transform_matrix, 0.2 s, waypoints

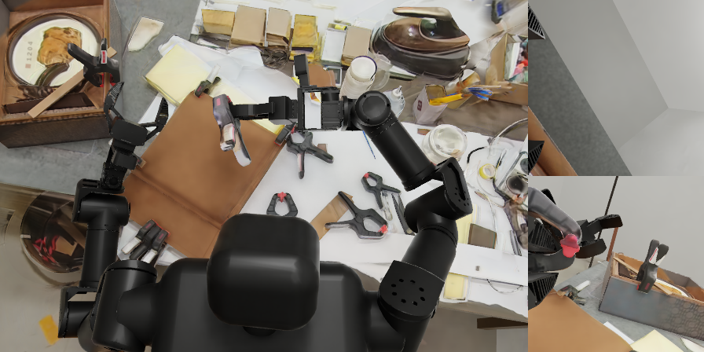R 471 86 257, 4 97 -23, 35 -23 -91, 22. L 517 289 296, 83 -35 44, -9 -85 -51, 94. Camera -37 5 1167, 36 0 -93, 4 -100 1
right matrix: 0.935 0.353 0.042 0.471 0.043 -0.228 0.973 0.086 0.353 -0.907 -0.229 0.257; gripper: 0.022
left matrix: -0.550 -0.087 0.830 0.517 -0.389 -0.853 -0.347 0.289 0.739 -0.514 0.436 0.296; gripper: 0.094

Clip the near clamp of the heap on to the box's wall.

right matrix: 0.935 0.353 0.040 0.471 0.044 -0.227 0.973 0.085 0.353 -0.908 -0.228 0.257; gripper: 0.000
left matrix: -0.633 -0.101 0.768 0.501 -0.415 -0.793 -0.446 0.259 0.654 -0.600 0.460 0.295
